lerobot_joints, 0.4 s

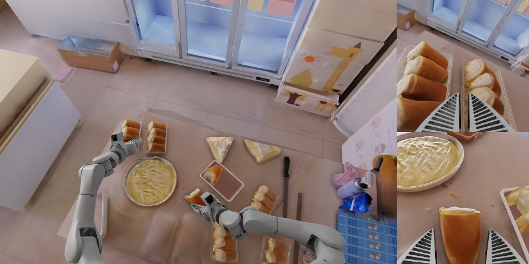R joints -16 -53 -71 -140 90 -42 -56, 385 31 47, 47 40 -78, 64 -77 0, 82. L joints 29 50 9 -83 -76 52 9, 696 373 102, 72 -20 -67, 3 -95 32, 12. Camera 72 35 1294, 49 1 -87, 1 -100 0
{"right_j1.pos": -15.7, "right_j2.pos": -53.4, "right_j3.pos": -71.0, "right_j4.pos": -139.6, "right_j5.pos": 89.6, "right_j6.pos": -41.6, "right_j7.pos": -56.2, "right_grip.pos": 68, "left_j1.pos": 29.2, "left_j2.pos": 50.1, "left_j3.pos": 9.4, "left_j4.pos": -83.2, "left_j5.pos": -76.2, "left_j6.pos": 52.5, "left_j7.pos": 9.4, "left_grip.pos": 10}

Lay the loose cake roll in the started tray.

{"right_j1.pos": -16.2, "right_j2.pos": -51.7, "right_j3.pos": -71.9, "right_j4.pos": -136.7, "right_j5.pos": 86.9, "right_j6.pos": -41.1, "right_j7.pos": -54.4, "right_grip.pos": 68, "left_j1.pos": 29.2, "left_j2.pos": 50.1, "left_j3.pos": 9.4, "left_j4.pos": -83.2, "left_j5.pos": -76.2, "left_j6.pos": 52.5, "left_j7.pos": 9.4, "left_grip.pos": 12}
